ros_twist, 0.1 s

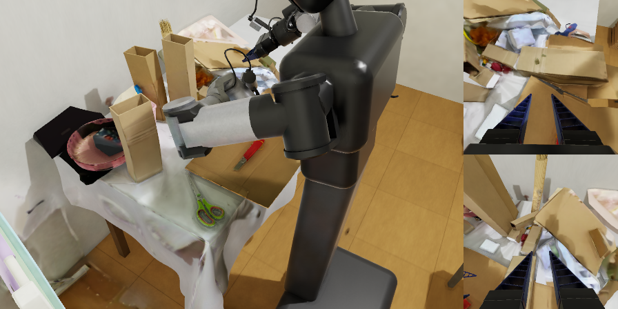R 435 -342 197, 77 25 -59, 28 -96 -4, 36. L 320 -155 106, 23 -67 -71, -95 -31 -2, 43. Camera -185 788 928, 37 -61 -70, -86 -52 0

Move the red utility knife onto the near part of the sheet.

right_twist: {linear: {x: 0.000, y: 0.000, z: 0.000}, angular: {x: 0.00, y: 0.00, z: 0.00}}
right_gripper: {position: 0.036}
left_twist: {linear: {x: -0.026, y: 0.049, z: -0.001}, angular: {x: 0.00, y: -0.01, z: -0.12}}
left_gripper: {position: 0.043}
